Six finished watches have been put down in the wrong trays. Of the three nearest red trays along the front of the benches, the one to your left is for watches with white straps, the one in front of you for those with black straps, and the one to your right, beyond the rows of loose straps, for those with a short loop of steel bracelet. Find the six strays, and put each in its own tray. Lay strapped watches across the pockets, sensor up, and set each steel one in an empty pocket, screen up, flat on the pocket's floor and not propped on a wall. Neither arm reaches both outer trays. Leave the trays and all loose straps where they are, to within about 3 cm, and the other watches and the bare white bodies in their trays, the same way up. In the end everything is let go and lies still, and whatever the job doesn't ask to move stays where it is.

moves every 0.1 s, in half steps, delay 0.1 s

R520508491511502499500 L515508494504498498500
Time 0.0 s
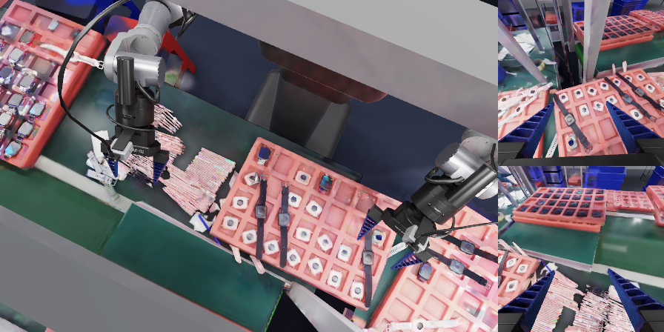C578 R425718288485558420402501519104e449690401 L577715241444555438426501567104e647691338

R540518481520504498500 L531516490507498496500
R571520471526502497500 L548524483508496493500
R589528472533504493500 L557530480510496492500
R606528477535504492500 L566536480511494492500
R613528486535504492500 L572538477512494489500
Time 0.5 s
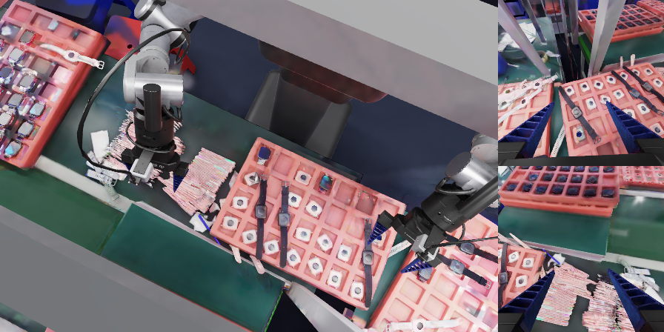C578 R442725284484578440403500526104e446691383 L588721237449563441424500565104e650687335

R615528501532504492500 L573540476514494488500
R611528512527506492500e510496415 L577540474512494489500
R609528525524506494460e510492431 L579540473513494491500
R605528534524504494460 L579540473515492490500
R607524542519504494460 L574544473514492488500
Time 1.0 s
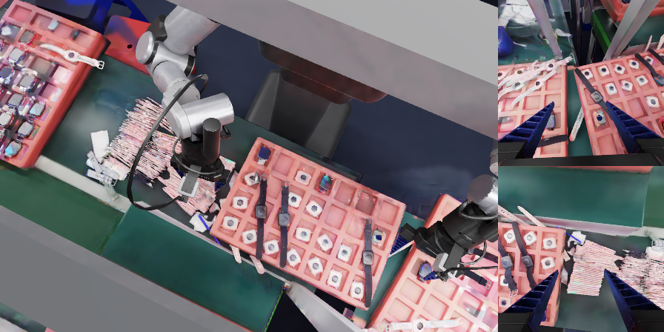C578 R471733289488592463406501533070e448691361 L608732230459574447421500561104e653683329

R599522548516506496477e484456445 L569550476513494491500
R593524554512504498489 L566556480516494491460
R594526556511504499500 L566558480515494490460
R594530560508504498500e518486449 L557554483514496492460
R588532561506504499500 L549554485515496494477
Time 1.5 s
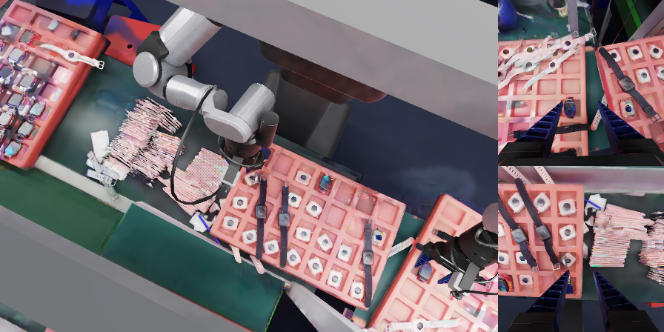C578 R497740303489596475409500541048e450687348 L625746225468584455418500558058e653681319

R575538555504502500500 L541548487512496498489
R562540546502502504500 L533542489512496500500
R536536533e520496473 L522536495509496500500
R519532517 L511528496504498500500
R503518505 L504516500
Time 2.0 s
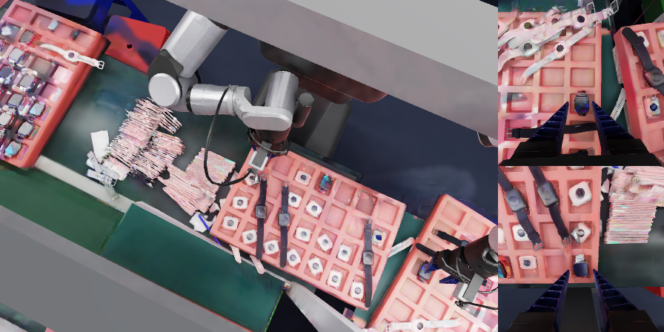C578 R510749313488596477410499543047e456687341 L632755222471588462417497556048e651681312

R502506504 L500506500
Re499494494
hold
hold
hold
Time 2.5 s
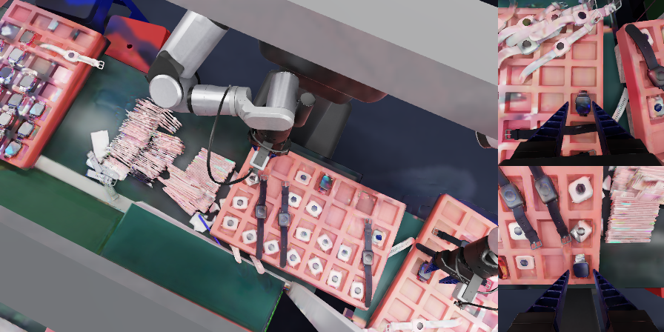C578 R511750313488596477410499543047e456686340 L632756222471588462417496555048e650682312

hold
R502508504502496499500 L500508504
R504514507502490499500 L500512512
R503516510504488500500e490472482 L501516515
R504516511504488500500e490464474 L500516513
R498514501501492502500 L501516511
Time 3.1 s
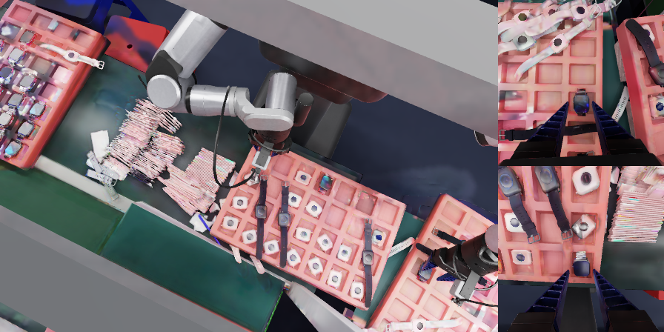C578 R512753315490597478407499535047e455684339 L632759224470588462417496555048e650683313

R500516504503496501500 L500518509502500499500
R501518502 L501520506
R501518502e499482485 L501520502
R502518504e499478482 L500518500
R496514497 L500516500
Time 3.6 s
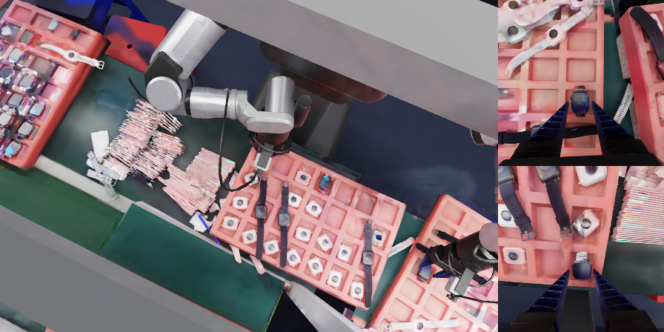C578 R512758316491597479406498534047e455681336 L632763226471588462417496555048e649685314

R497508499500500500477 L501508502500500500476
R500502500500500500477 L503502501500500500476
R501500502500500500488e500484487 L502500499500500500488
R501500502500500500490e500480484 L502500499500500500489
R500492500500498500490 L503492501500500500489
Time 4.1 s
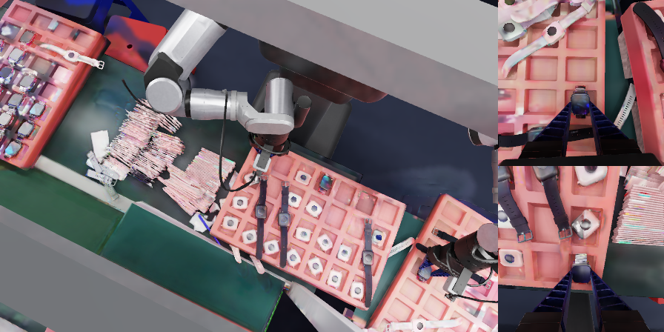C578 R512759315490597479406498534035e454679334 L632765226471588462417496555036e649685314

R500484500500498500490 L503484501500500500489
R500480500 L502478499
R500478500 L501476497
R500486500e501474481 L501486497
R501494497e502478483 L501492497
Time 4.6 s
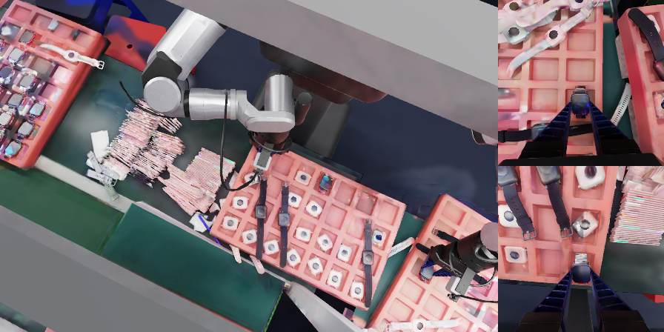C578 R512755316491597479406498533035e454676333 L632761226471588463417496555036e650684314

L499496498
L501496497
L502496499
hold
hold
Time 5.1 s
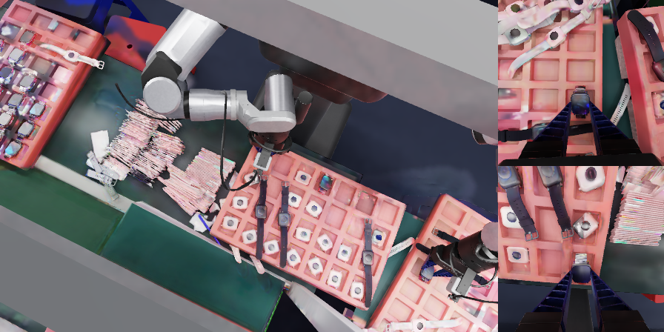C578 R512755315491597479406498533035e454674332 L632761226471588462417496555036e650683314

hold
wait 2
R493484495499506498490 L496480500499502498490
R484466488499510498490 L490460503497504495490
R465454474497520499490 L472442511496512493490
R447450465496530497490 L455436522497520495490
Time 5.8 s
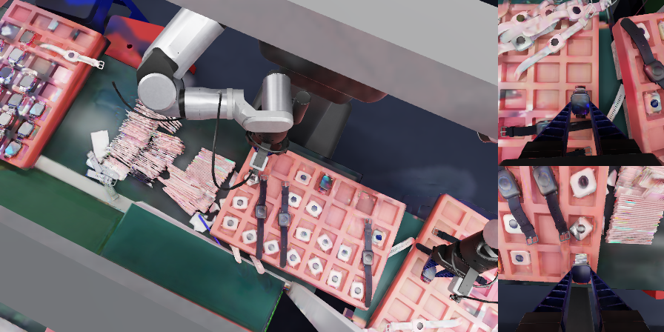C578 R509750314490597480408499539035e451671332 L630755227471588462418498557036e652681315

R426452461497536499490e450444525 L434436529496528497490
R415456462497538499490e451442531 L418442538498530501490
R406468458498538501490 L407464546500530500490
R402480462498538501490 L402482549499528498490
R398490464498538501490 L398496556500530500490
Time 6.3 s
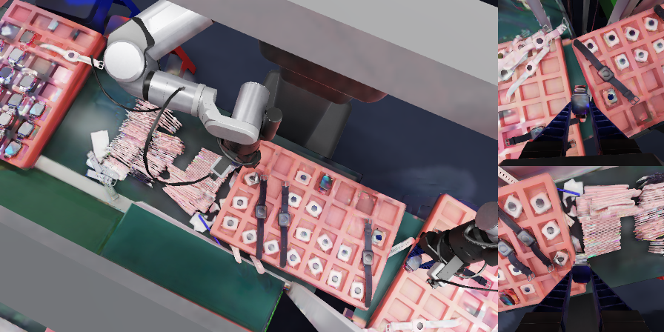C578 R485740304483597483428500569035e439658342 L608742237464588469436500576036e655677317

R396498472500538500490 L397500558500530500490
R393500479500536500490 L400502559500530500490
R392500486498536501490 L398500560500530500490
R392502495498534501490 L399500562500530500490
R393502504500532500490e483498548 L398500564500532500490
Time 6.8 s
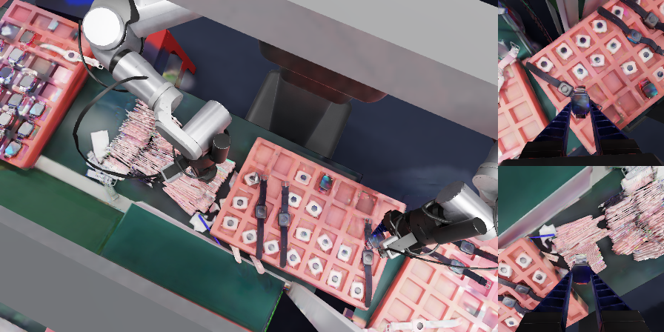C578 R461739299479597488451500587035e432653353 L585741251458588479455500590036e653679315

R393502517501532502490e483498553 L401500565500530500490
R396502527501532502490 L401500565501530502490
R400502538500530500490 L402500567501530502490
R402502546500528500490 L405500568498530501490
R406502558503528501490 L405498572498530501490
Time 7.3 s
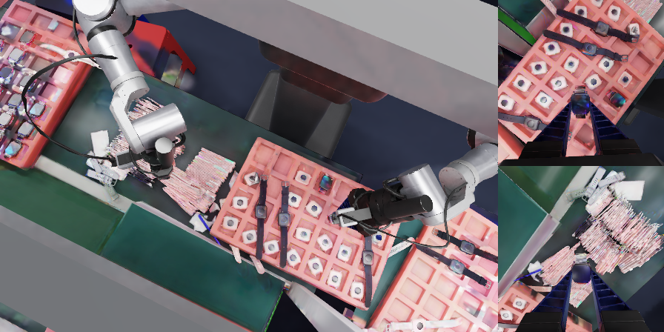C578 R431739307476597494479500598035e427648368 L558742269454588492483500599036e644686306

R412502564501526502490 L406498574501530502490
R415502569500524500490 L410498577501530502490
R418502575500524500490 L413498579500530500490
R419502576501524502490e501480556 L413498584500532500490
R423502581503522501490e505482552 L415498583498532501490
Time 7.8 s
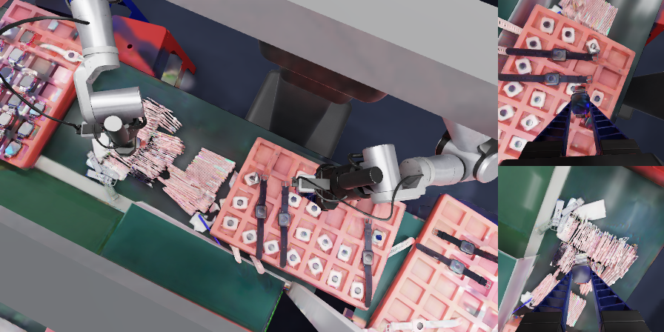C578 R410739324474597500502500600035e426641382 L536742289454589505510499600036e627696297

R428502585500520500490 L419500585498530501490
R429502587501520502490 L422500586500530500490
R433502591503520501490 L427510583500530500490e417512477
R436502592503518501490 L430522577500528500490e424506482
R436502596501516502490 L448536560494524501490
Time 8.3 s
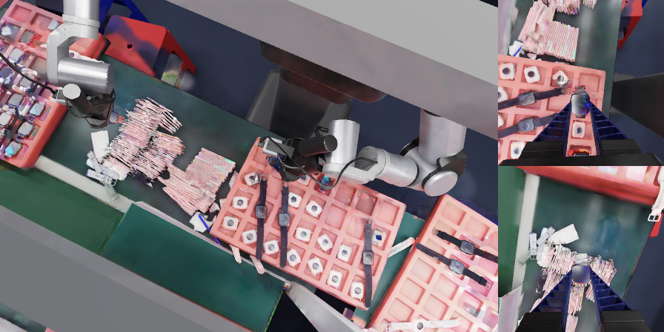C578 R394739343475597504517500599035e428635392 L518743308456588516533500595036e608702293

R440504599501516502490 L461542546490520503490
R442502602503516501490 L481546528492512502490
R445500600503514501490 L492542514496506502490
R446500605504512503490 L500538504
R448502606504512503490 L501536502
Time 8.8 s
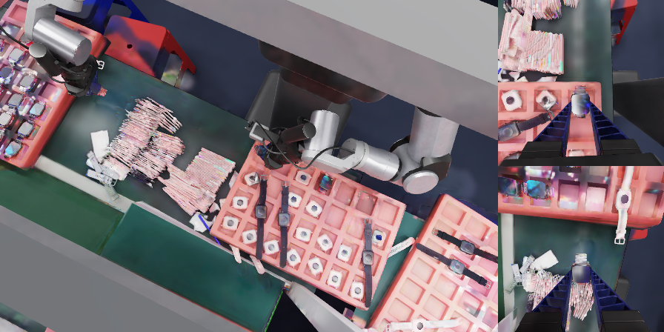C578 R379739367475597507529501596035e430629398 L511753316456588516543505590036e602704295

R452502608503512501490 L501528502
R454500607501510502490 L501522502
R454498612502508504490 L500510500498500501514
R457498613504508503490 L501504502498500501512
R460502611504508503490 L499502503500502500508
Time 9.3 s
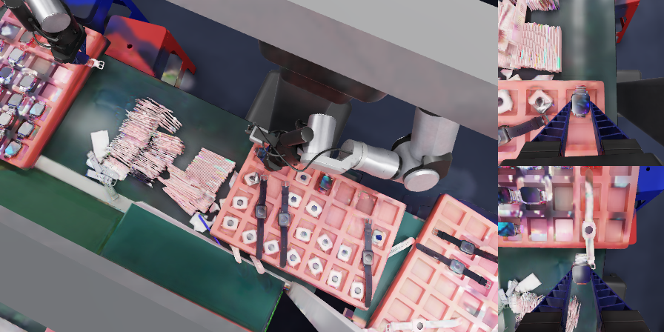C578 R366739395475596509537501593035e431630400 L511758316456588516543506590046e603705296

R464506606503506501490
R471514593 L498490501
R475520580 L498480501
R487526551501502502490 L498466501
R492526532 L497458499
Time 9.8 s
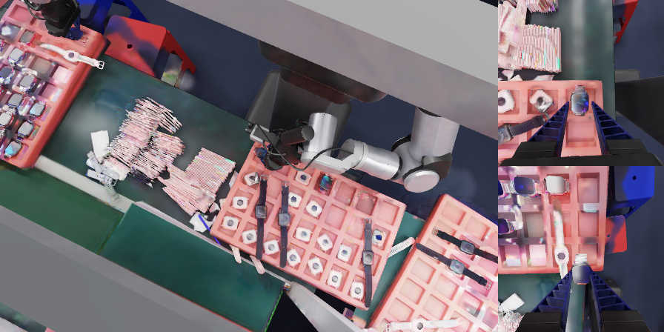C578 R360744415475596510540501592035e430639401 L512755316457589516544505590046e603704296

R496516514 L496472500
R499506507 L496490500
hold
hold
hold
